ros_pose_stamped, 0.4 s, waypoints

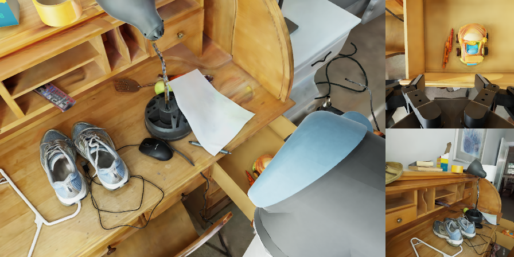R 327 -440 167, 21 14 -97, -1 -99 -15, 78. Camera 176 31 1015, 44 -34 -83, -61 -79 0
pose: {position: {x: 0.3270, y: -0.4398, z: 0.1669}, orientation: {x: -0.992, y: 0.011, z: -0.103, w: 0.073}}
gripper: {position: 0.0779}

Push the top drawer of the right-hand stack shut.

pose: {position: {x: 0.3038, y: -0.4277, z: 0.1634}, orientation: {x: -0.986, y: 0.014, z: -0.134, w: 0.097}}
gripper: {position: 0.0337}
